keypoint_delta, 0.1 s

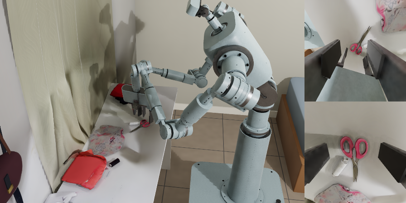R -40 1251 1668, -1 100 1, 70 1 -72, 88. L -69 1143 1563, 6 98 20, -95 -1 32, 45. Base. Head 0 66. Camera 1298, 0 56 83, 100 0 0

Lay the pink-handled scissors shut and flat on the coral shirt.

R500502500499500501499500501 L500500500504500498496500501 B500500500 E500500
